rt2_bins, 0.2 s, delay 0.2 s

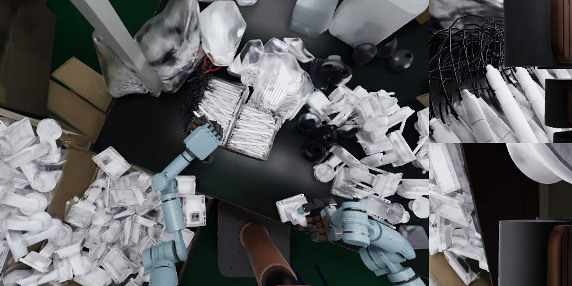R 271 -77 145, -1 97 -23, 77 15 62, 77, tips -71 -62 115, -97 -158 118, -68 -159 116, -14 -81 62, 5 -92 53. L 622 295 150, 51 34 -79, 81 -50 31, 4, tips -71 88 93, -66 100 99, -42 104 95, -12 82 61, 8 92 54. Camera 499 264 1082, 7 0 -100, 1 -100 0

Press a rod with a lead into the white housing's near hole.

0 128 128 128 128 128 128 122 128 128 128 128 128 128 128 128 128 128 128 128 128 128 128 128 128 129 128 130 128 246 128 128 128 128 128 128 128 128 128 128 128 128 128 128 128
